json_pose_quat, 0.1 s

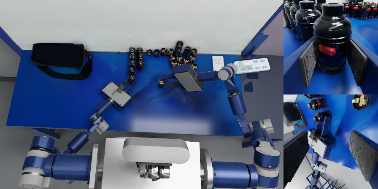R 436 -79 169, 12 73 -67, -34 -61 -72, 53. L 483 104 28, 78 -58 -25, -60 -80 1, 35. Camera 1 37 1297, 30 0 -95, 5 -100 1
{"right": {"position": [0.436, -0.079, 0.169], "rotation": [0.405, -0.896, 0.182, 0.018], "gripper": 0.053}, "left": {"position": [0.483, 0.104, 0.028], "rotation": [0.197, 0.752, -0.244, 0.580], "gripper": 0.035}}

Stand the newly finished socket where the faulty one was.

{"right": {"gripper": 0.054}, "left": {"position": [0.483, 0.104, 0.025], "rotation": [0.197, 0.752, -0.243, 0.579], "gripper": 0.000}}
